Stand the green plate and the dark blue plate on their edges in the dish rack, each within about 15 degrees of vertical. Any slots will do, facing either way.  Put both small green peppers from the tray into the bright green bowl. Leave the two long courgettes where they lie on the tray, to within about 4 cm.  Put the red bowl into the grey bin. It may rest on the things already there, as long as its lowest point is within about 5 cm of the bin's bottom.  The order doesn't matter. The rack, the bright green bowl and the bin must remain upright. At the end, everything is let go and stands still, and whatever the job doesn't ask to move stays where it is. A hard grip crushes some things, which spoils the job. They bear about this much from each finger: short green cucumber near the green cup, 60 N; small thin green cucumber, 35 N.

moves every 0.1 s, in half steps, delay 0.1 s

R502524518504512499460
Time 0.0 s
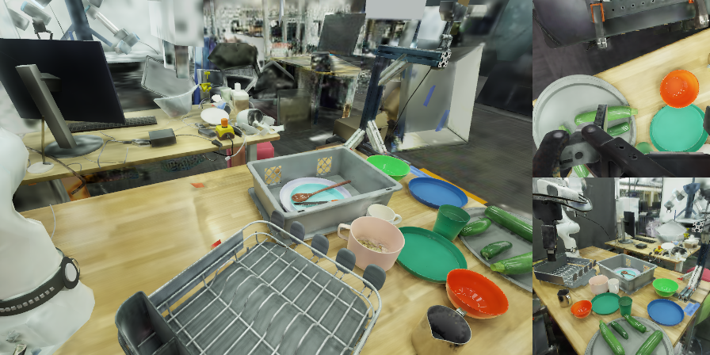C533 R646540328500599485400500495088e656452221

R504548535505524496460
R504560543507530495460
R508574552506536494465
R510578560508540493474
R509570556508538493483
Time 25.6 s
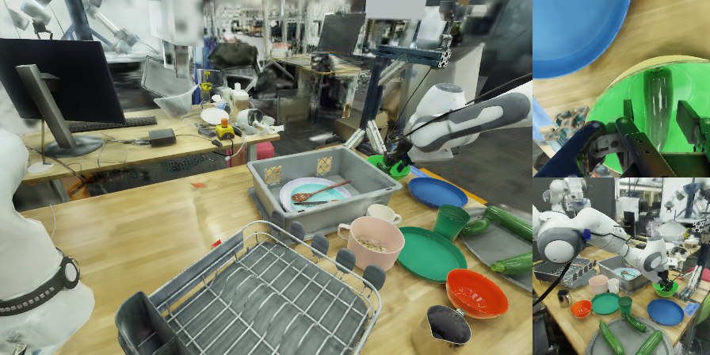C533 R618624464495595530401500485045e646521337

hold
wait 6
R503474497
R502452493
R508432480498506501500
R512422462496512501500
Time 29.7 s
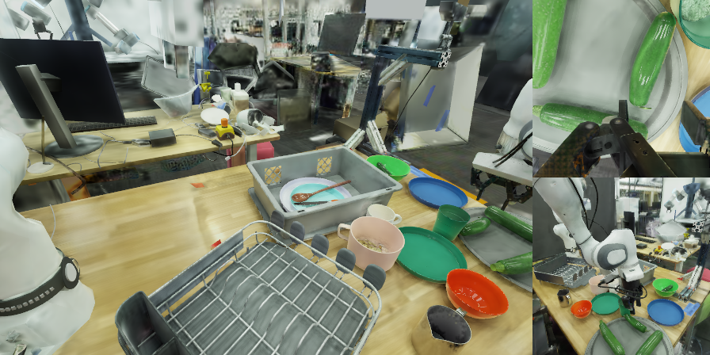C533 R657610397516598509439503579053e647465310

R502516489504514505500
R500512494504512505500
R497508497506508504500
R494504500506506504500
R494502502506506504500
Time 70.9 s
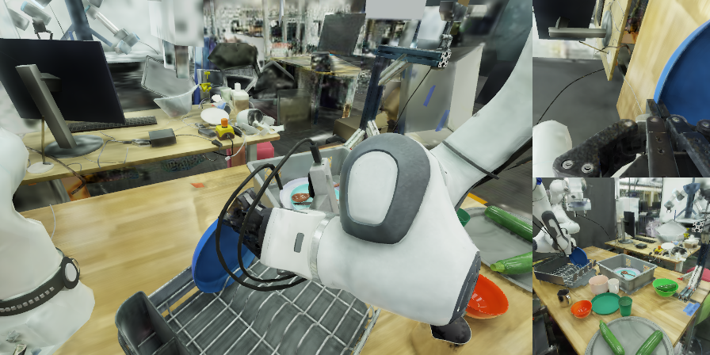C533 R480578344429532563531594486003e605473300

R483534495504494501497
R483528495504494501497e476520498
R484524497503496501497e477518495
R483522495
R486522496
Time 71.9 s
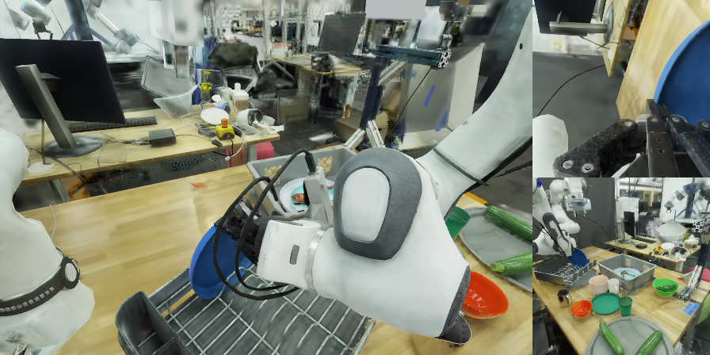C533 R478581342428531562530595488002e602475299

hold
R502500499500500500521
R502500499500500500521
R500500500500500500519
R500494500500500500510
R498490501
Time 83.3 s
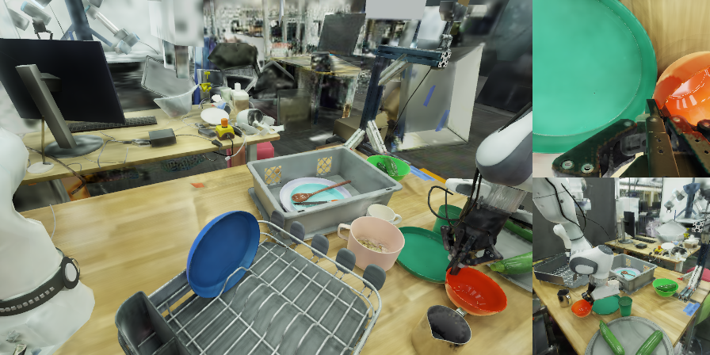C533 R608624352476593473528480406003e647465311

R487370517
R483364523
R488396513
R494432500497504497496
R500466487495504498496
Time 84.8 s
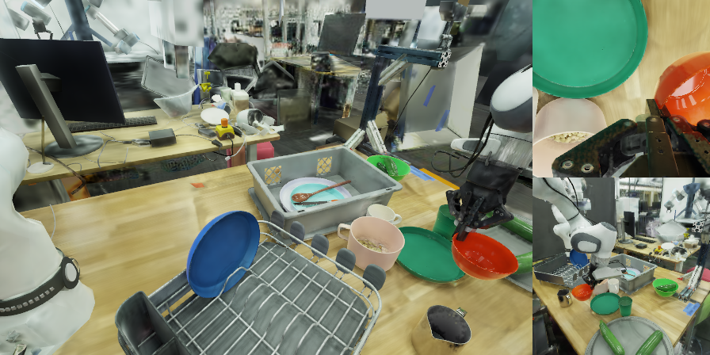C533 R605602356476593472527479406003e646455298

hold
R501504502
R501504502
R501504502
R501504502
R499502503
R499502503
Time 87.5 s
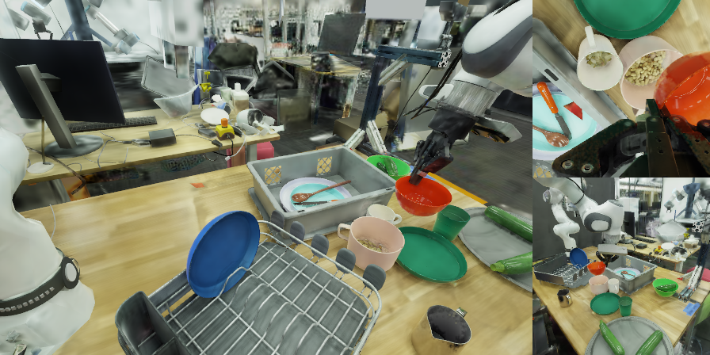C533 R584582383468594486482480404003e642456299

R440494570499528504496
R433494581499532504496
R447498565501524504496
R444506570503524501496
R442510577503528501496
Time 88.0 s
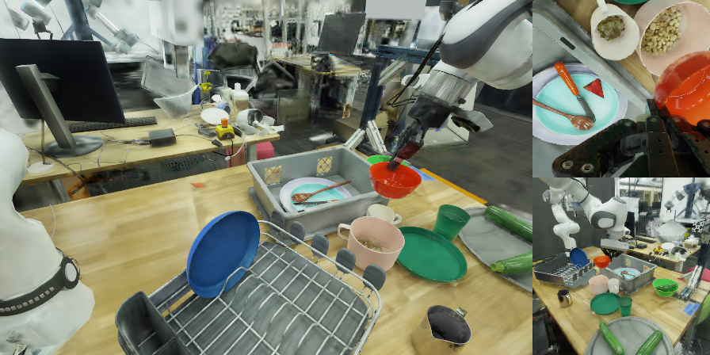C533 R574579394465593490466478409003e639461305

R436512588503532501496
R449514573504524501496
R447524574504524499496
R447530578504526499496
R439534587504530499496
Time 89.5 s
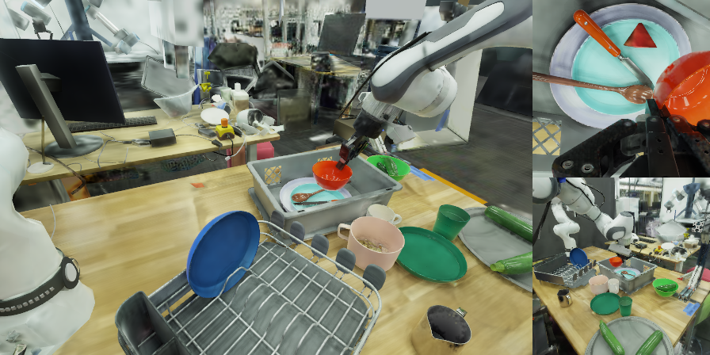C533 R552599421464593504433477429003e625486323

R481584530506502498496
R484574527506500498496
R486576522506500498496
R488572521506500498496
R490564519508500499496
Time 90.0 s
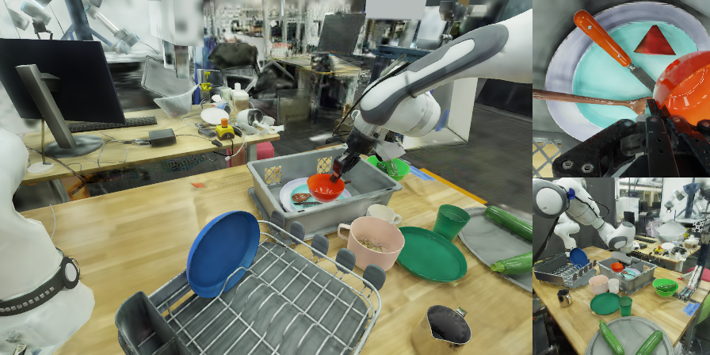C533 R551611422464593504432476430003e623495327

R491556518508500499496
R491548516508498497496
R492540513508498497496
R492534513508496497496
R491526512508496497496
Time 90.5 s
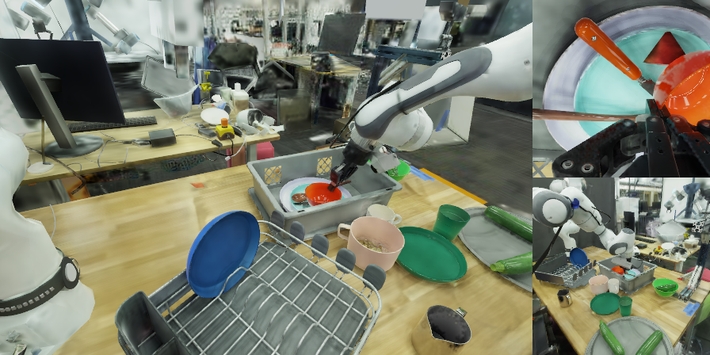C533 R551618423464593504432477431003e622501329

R493526511508496497496
R493528511508496499496
R495530510508496499496
R495532510508496497496
R495526510506496498496
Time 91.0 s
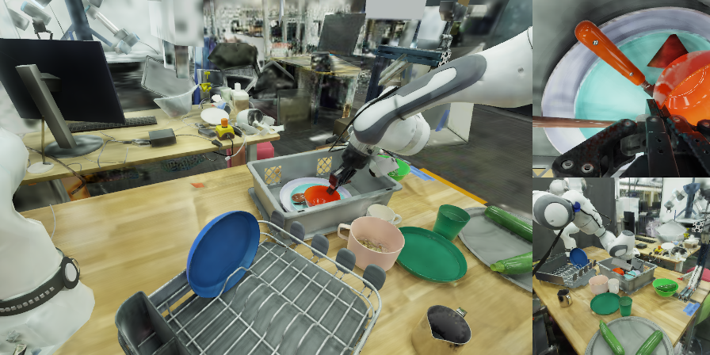C533 R550621423464593504431477431003e621503329

R495520510508496497496
R497518510506496498518
R498518507506496498518
R498518507506496498517
R498518507506496498508
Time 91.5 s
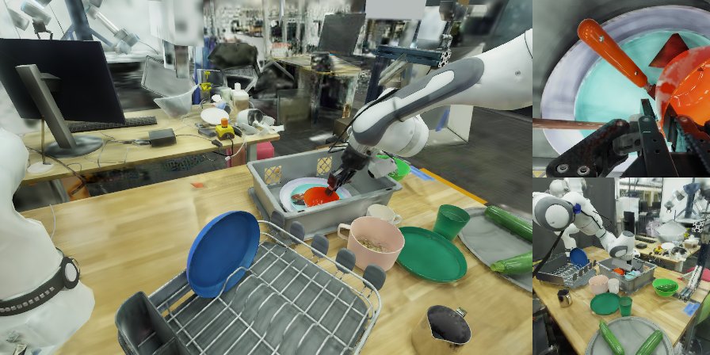C533 R550622424464593505431477431018e621504329

R496514506506496498500
R495508504506496500500
R495502504
hold
hold
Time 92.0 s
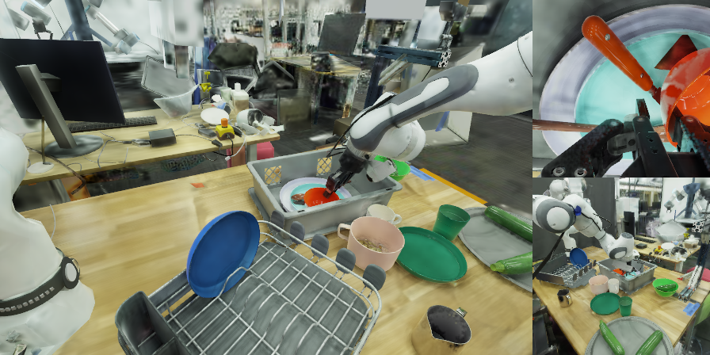C533 R550624425465593507433480429022e620506329

hold
hold
hold
hold
hold
hold
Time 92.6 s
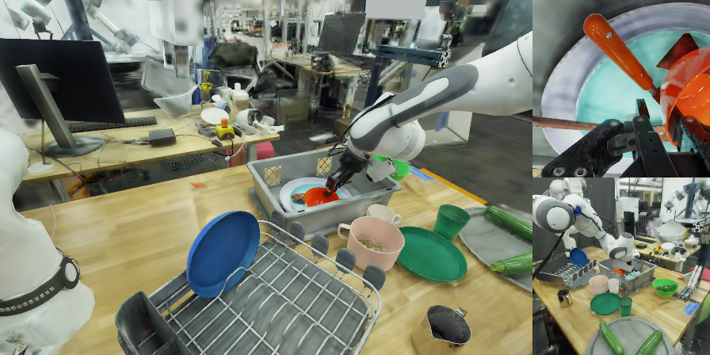C533 R550624425464593507433480429022e620506329

hold
hold
hold
hold
hold
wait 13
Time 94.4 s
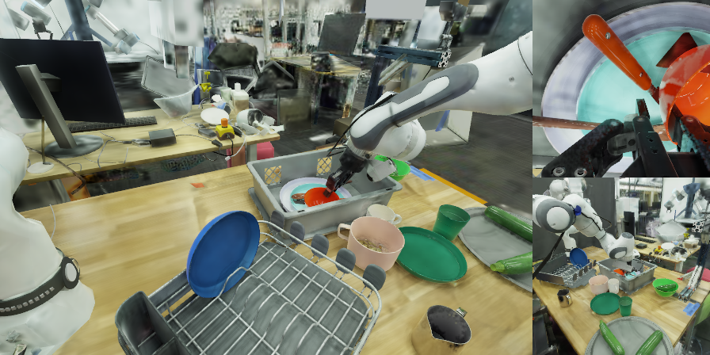C533 R550624425464593507433479429022e620506329

hold
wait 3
R501478497
R504454494
R516432490498502501500
R526418484496506499500
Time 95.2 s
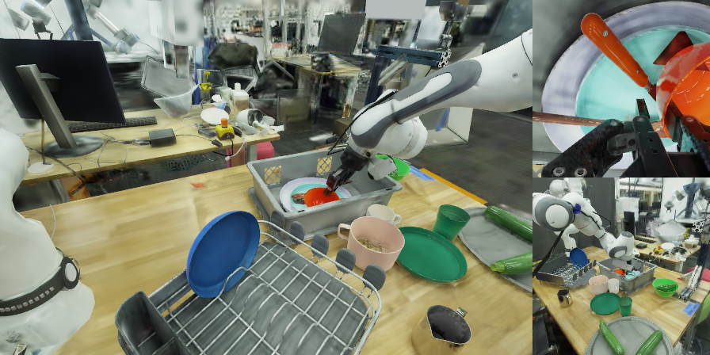C533 R550621425464593507433479429022e621503329

R555414470492514501500
R580416455487520500500
R590428443485522499500
R592436436485522499500
R585444434485522499500
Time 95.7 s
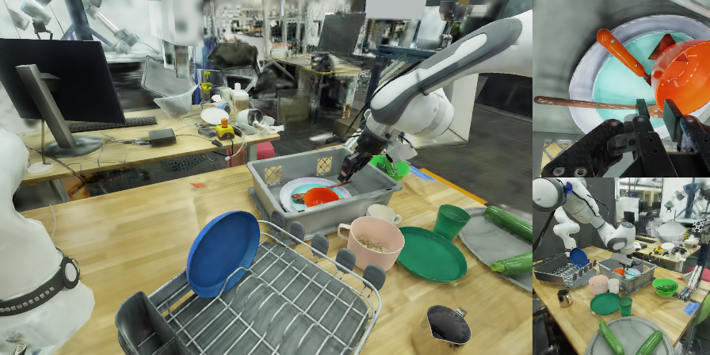C533 R562606421463593507427476436022e627487324

R559460445489518500500
R558464448489520500500
R561466449489522500500
R569466448489524500500
R553472464492518501500
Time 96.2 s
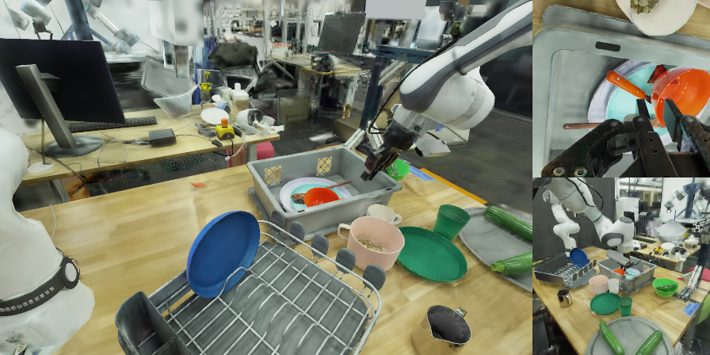C533 R574600412464593505422472445022e633475317

R557472463492520501500
R561474462492522501500
R569474455492524501500
R576474452492524501500
R578476451492524501500
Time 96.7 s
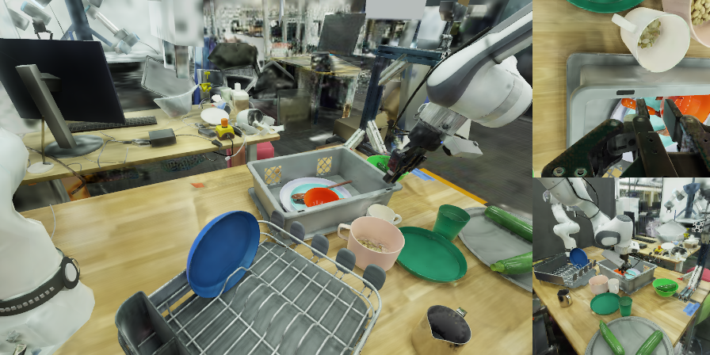C533 R586597405464593504417470453022e637467312

R579476453492524503500
R579480453492524503500
R579484453492522503500
R580486455492522503500
R578490456492520503500
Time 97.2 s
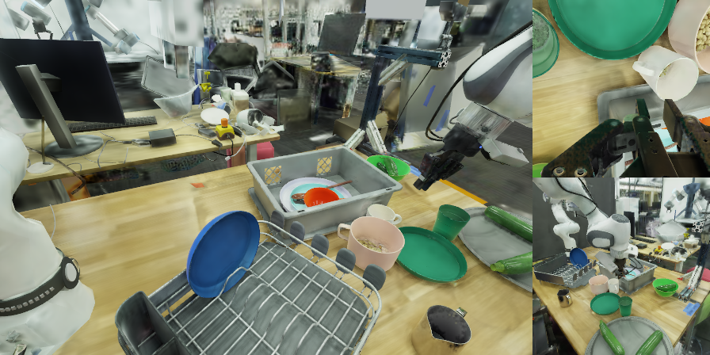C533 R602595394464593503412466468022e643460304

R578490456492520503500
R577492458492520503500
R552490473496514501500
R551494476496514501500
R554500473494516502500
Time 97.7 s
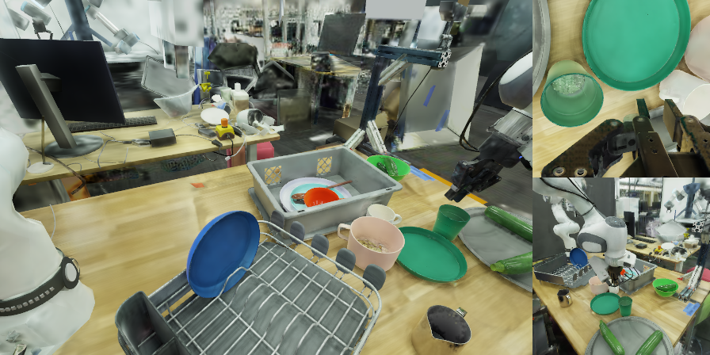C533 R617596385464593502409465480022e647456299

R565506469492518503500
R551502482496514501500
R549510483497514503500
R547518482497516503500
R550526480495518504500
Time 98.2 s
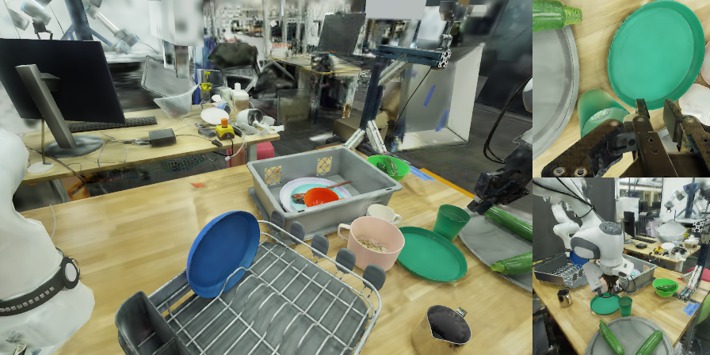C533 R628600376463593501407463491022e649454296

R545522489496514501500
R530526500498512501500
R517530511498512501500
R505534515498510501500
R504536518498510501500
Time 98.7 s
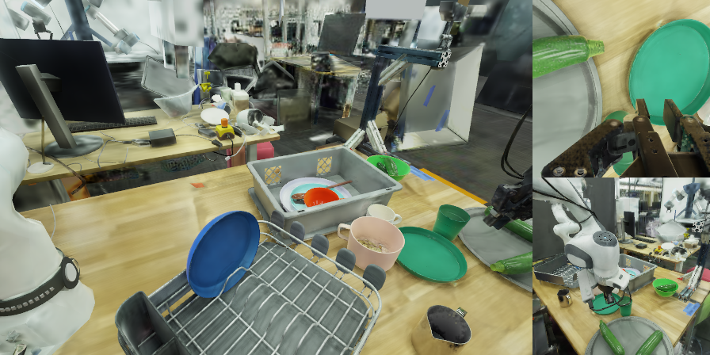C533 R634605370463593501407463500022e651455297

R504534522499508503500
R502530525501508502500
R501528527501506502500
R502526529501506502500
R500524530
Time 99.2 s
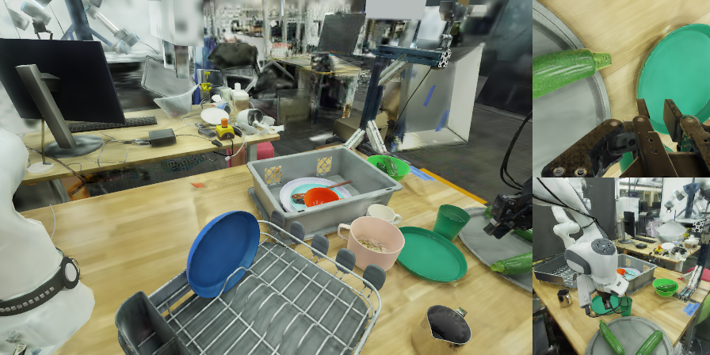C533 R635610368462593501407462504022e651456300

R500522530501506502500
R499516532
R497510535
R496506537
R494504538
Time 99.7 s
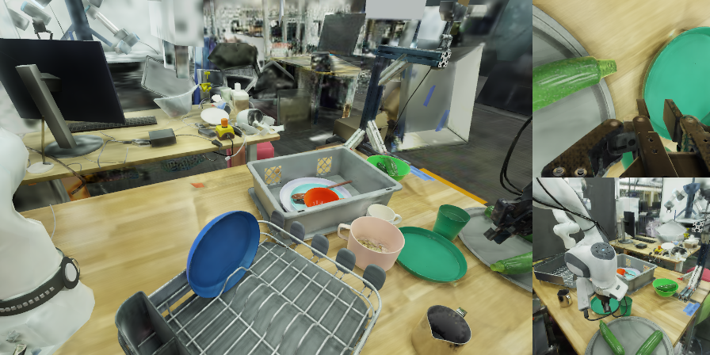C533 R636612367462593500407463506022e652458301

R494504538
R494504538
R495506534
R498506524
R498506513
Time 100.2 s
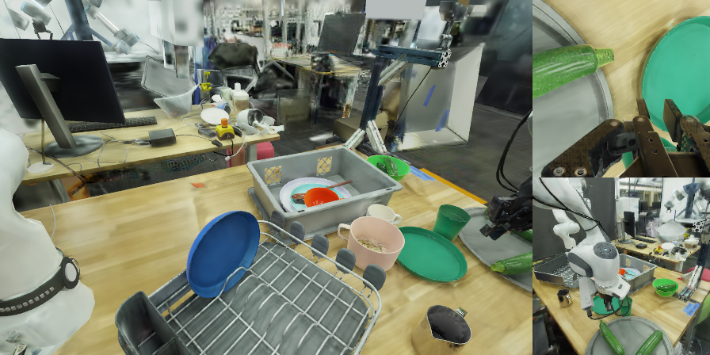C533 R635612370462592502408462506022e652458302

R499504504
hold
hold
R501496497
R501496497
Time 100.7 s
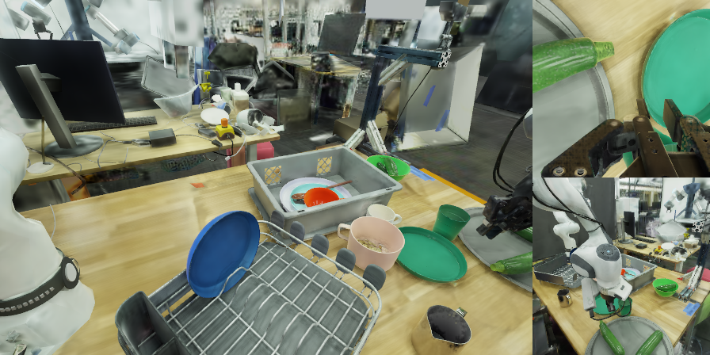C533 R635613372462592502408462506022e652460304

R501496497
R501496497
R501496497
R501496497
R501496497
R501496497
R501496497
R501496497
R499496496
R501496496
R501498496
R499500496
R499500496
hold
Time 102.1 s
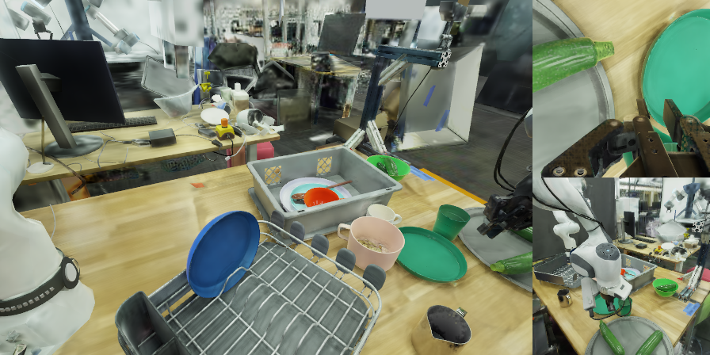C533 R635613372462592502408462506022e652460304

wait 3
R488528502
R475554502
R472568504
R468586505
R468594511
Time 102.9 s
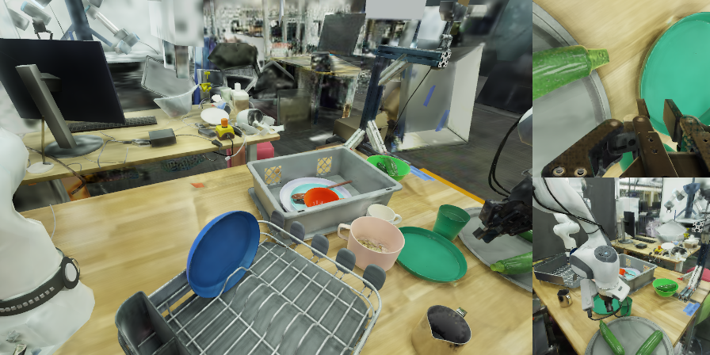C533 R632618370462592501408462508022e652462307

R472590516
R475584519
R480572522
R484562520
R490546520
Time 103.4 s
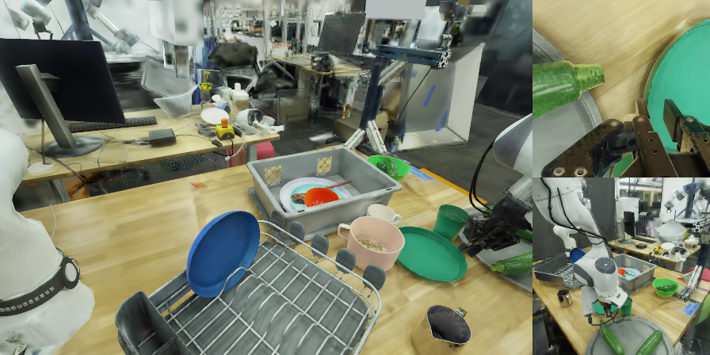C533 R627629370462593501408462508022e652469315

R494534519
R497524516
R499520515
R498518513
R500518511
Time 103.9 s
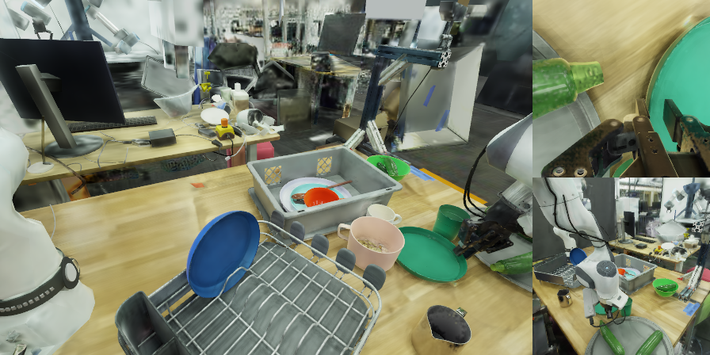C533 R627631371462592501408462507022e653472317

R500516506502498499478
R499510504502498499478
R499504503500500500481
R500498500500500500491
R500494500
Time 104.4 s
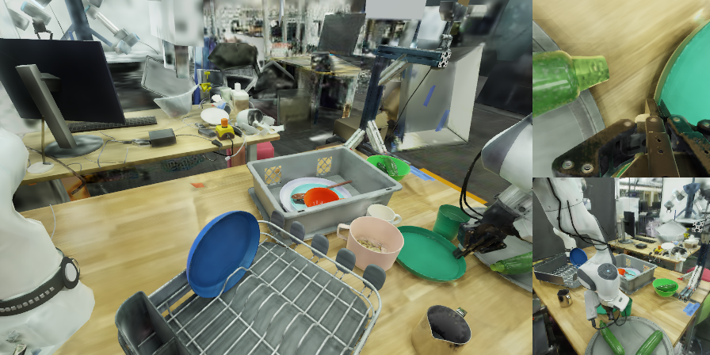C533 R627634372462593502408462506003e653474319

R499494498
R499494498
R499494498
R499494498
R499494498
R499494498
R501488491
R505482485
R508474476
R511466466
R516452454
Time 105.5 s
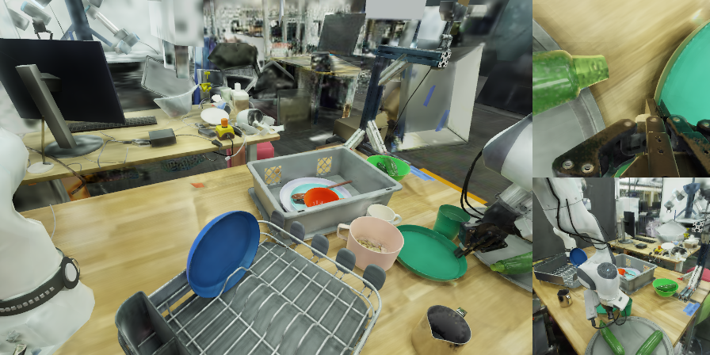C533 R627633372462593502408462506003e653473318

R519438445
R519416440
R519398438
R512380445
R509368452
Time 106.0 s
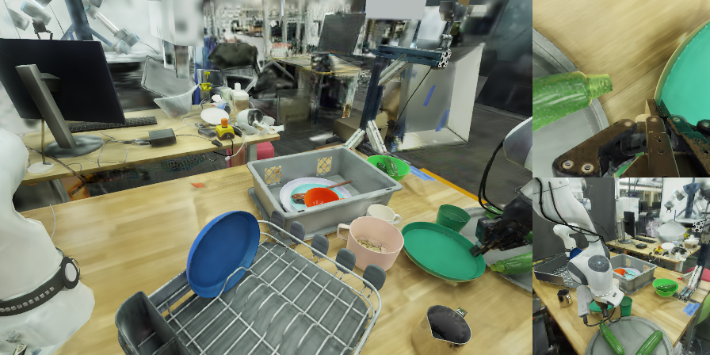C533 R630623366463593503407463506003e652464309

R508398461
R505432466
R504468469
R503490473492500501496
R503498478492500501496
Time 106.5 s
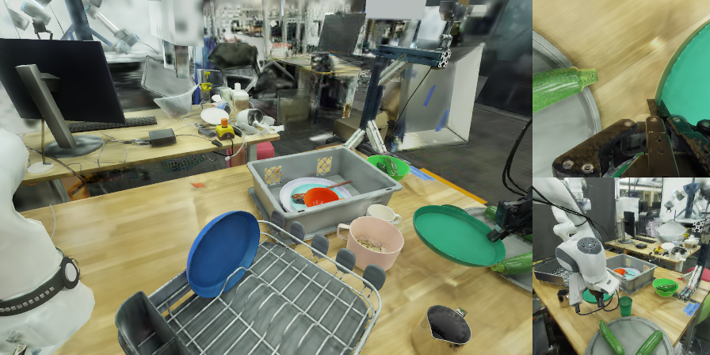C533 R631608362462593504408462505003e650454295

R502498487
R499496496
R498494501
R496494501
R496496501
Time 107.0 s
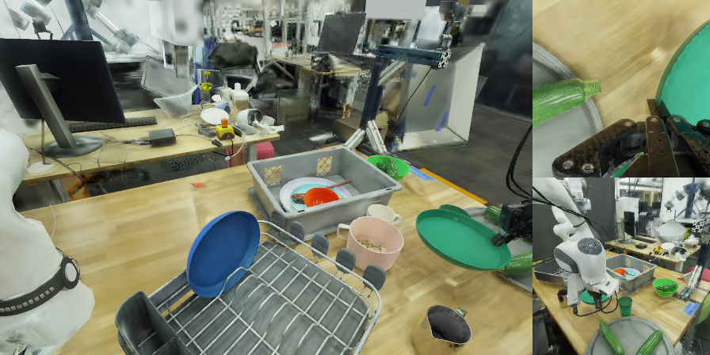C533 R632608360462593502408462507003e650453295

hold
hold
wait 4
R491478503499484496496
R480456503497468491496
R465438508496458489496
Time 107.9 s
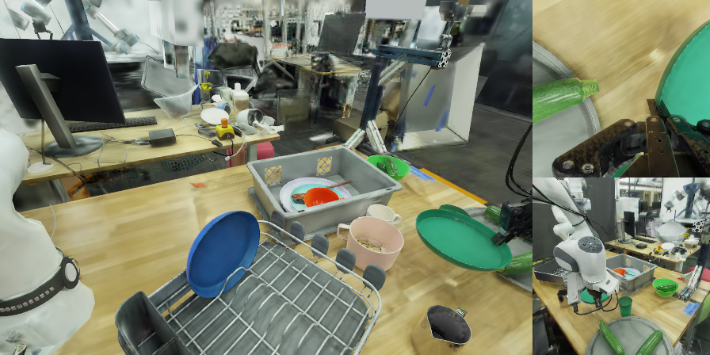C533 R631607359463593499407463503003e650453293

R451428513497454486496
R441430514499452485496
R440436515500452483496
R437444514500452483496
R437448514500452483496
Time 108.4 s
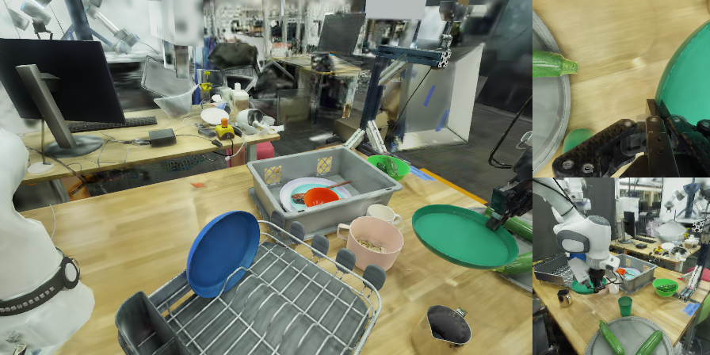C533 R622596360475596488407473474003e646449286

R435450514502450482496
R431452516504450482496
R427454515506452481496
R424454514508452480496
R424454514510452480496
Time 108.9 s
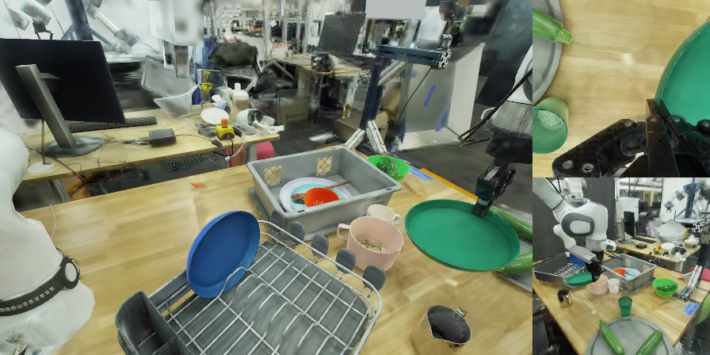C533 R610586361495599485419487443003e642448281

R424456512512452479496
R422456513514452480496
R421458511517452481496
R419458509517454481496
R420458507519454483496
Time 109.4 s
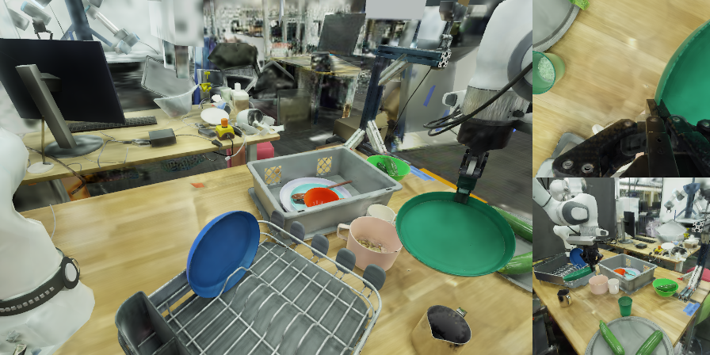C533 R597578361512599496440504420003e638447277

R417458506520454485496
R417460504522454484496
R416460502524454485496
R413462501525454487496
R411462499526454491496
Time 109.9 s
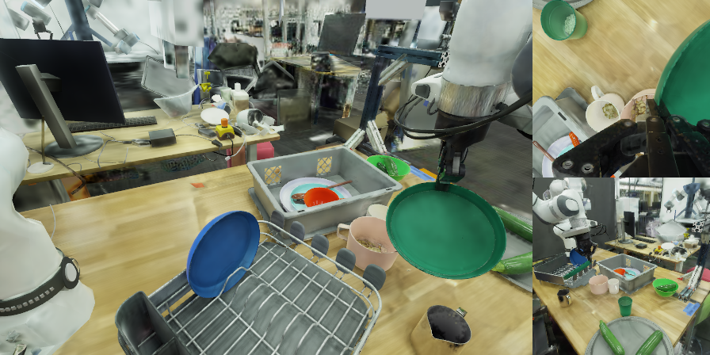C533 R584571361523596516466523409003e636446273

R409464500530454494496
R404466500531454498496
R401470496532452500496
R404474491530452502496
R404476487529452505496
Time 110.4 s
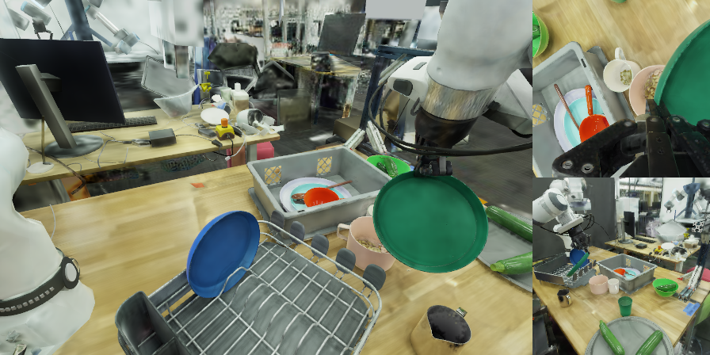C533 R570563362522589541494543410003e635446268

R403476483530452506496
R404476481529452509496
R403476477529452511496
R403478472527452512496
R403478471526452514496
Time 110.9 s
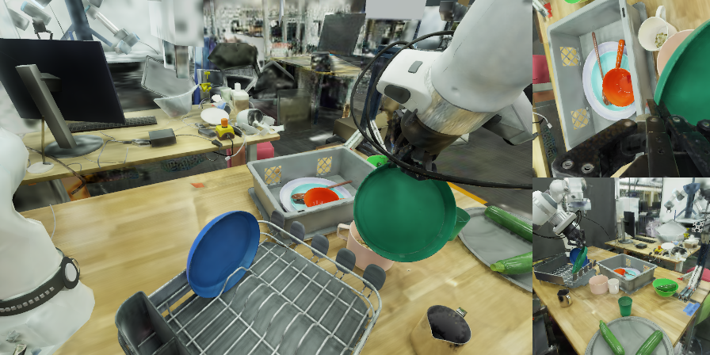C533 R557558361508579561516560421003e635445265

R401480467525452517496
R401480465525452517496
R402484462523452517496
R401486460519450519496
R399488461517450519496
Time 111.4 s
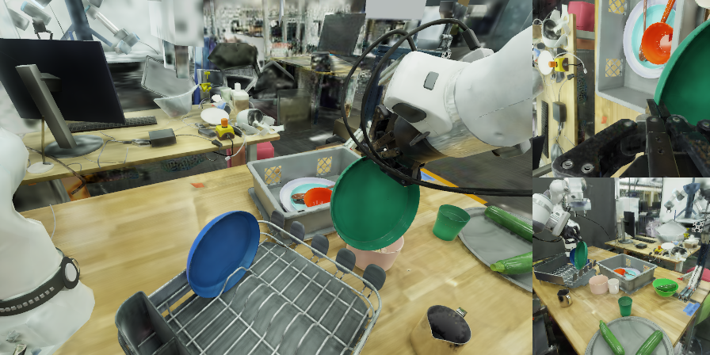C533 R541552357480562576532578445003e634445264

R397490460515450520496
R392492459514450521496
R389498456512450521496
R389504454507450521496
R387508455507450521496
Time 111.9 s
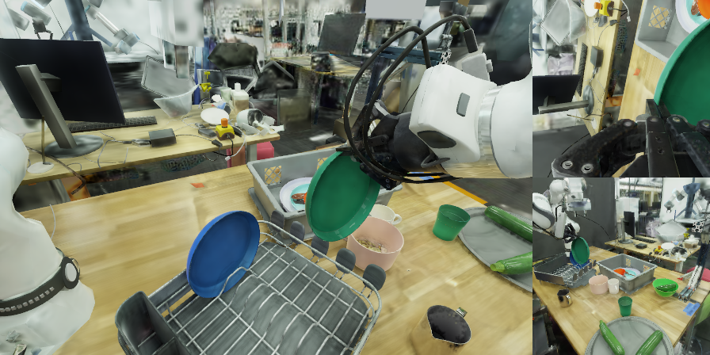C533 R527548352450544575535589470003e633446265

R387512455507450521496
R384518452503464516496
R384526447500476511496
R382530446496484508496
R407528458495488504496
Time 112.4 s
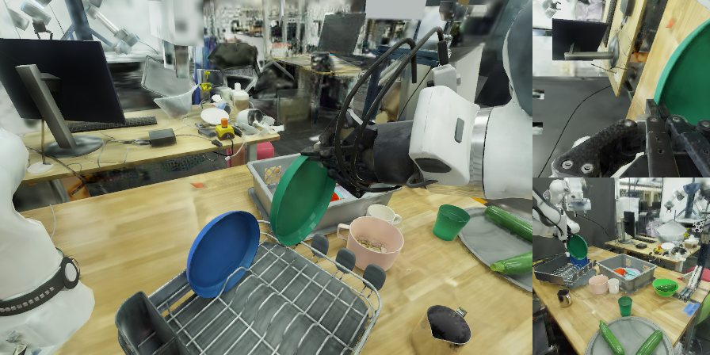C533 R512547345432534565531594483003e630447270

R415540464496492499496
R416552466497496497496
R415560462496500495496
R424560465494500494496
R439568472492500494496
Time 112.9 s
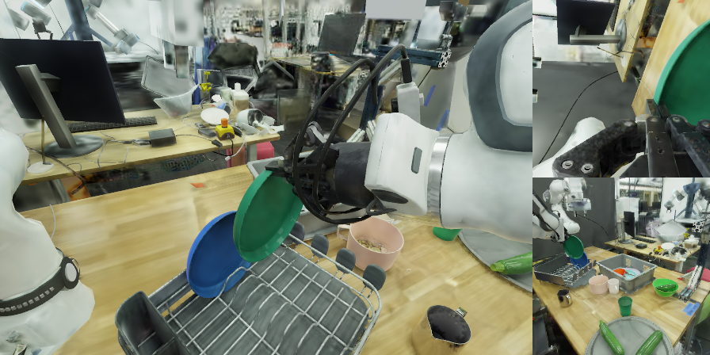C533 R499550338429532563529595485003e624451278

R454568484494500494496
R464568489494502496496
R471564489494502496496
R472558487494500496496
R474550486494500496496
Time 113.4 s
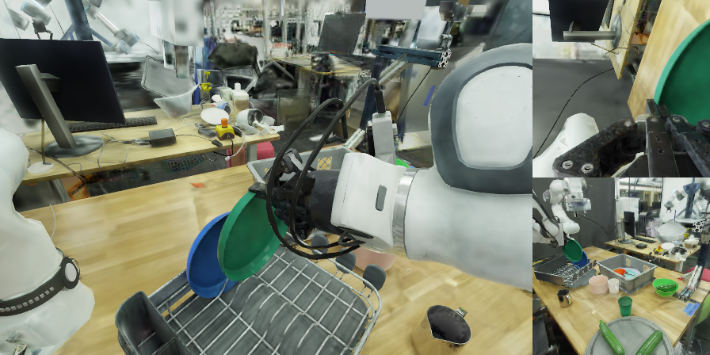C533 R494559336429532563529594484003e619455284

R474544486496500495496e473524524
R474540486496500495496e474524522
R476540487496500495496
R479542488496500495496
R483538493496500495496
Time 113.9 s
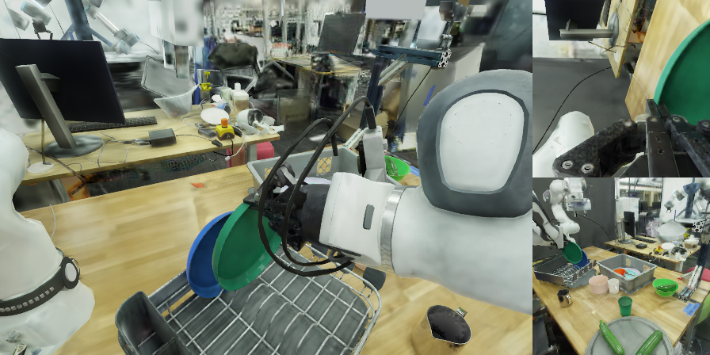C533 R492562335429532562529594484003e616457286

R485534495496500495496
R485530495496500495496
R485526495496500495496
R487524492496498495496
R487524492498498494496
